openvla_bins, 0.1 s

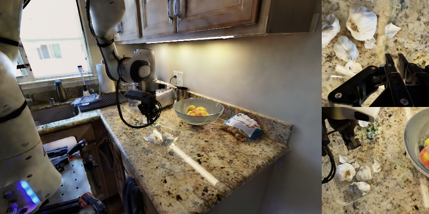R -54 72 808, 5 93 37, -84 -16 51, 14. Camera 464, -5 -93 -37

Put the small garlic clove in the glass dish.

133 133 114 128 130 129 0
